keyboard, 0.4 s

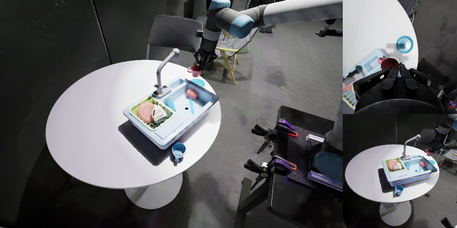R 158 489 767, -12 99 -2, 98 12 18, 5. Camera 658, 0 74 67, 100 0 0

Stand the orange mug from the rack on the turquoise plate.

> d15 f51 w39 i3 q1 x5
